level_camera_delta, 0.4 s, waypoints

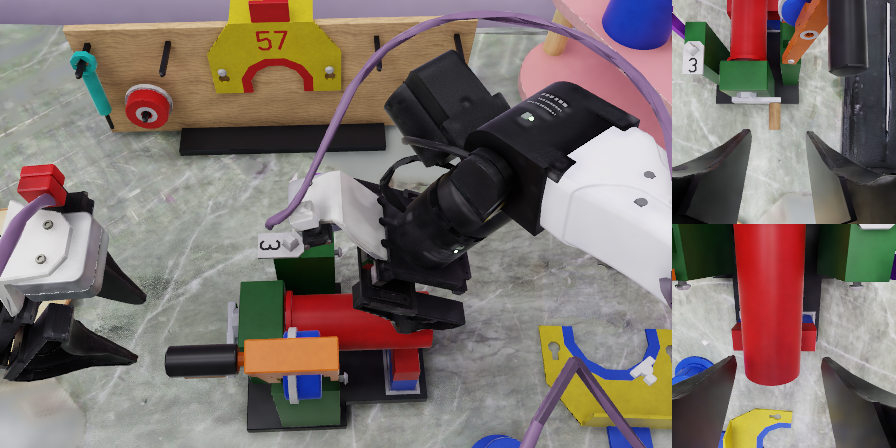R 54 553 256, -50 87 -3, -4 1 100, 68. L -162 452 182, 82 57 4, 2 3 -100, 46. Camera 706, -1 86 51, 100 1 0

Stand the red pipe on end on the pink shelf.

R500494493502500494501 L493548513485500492499
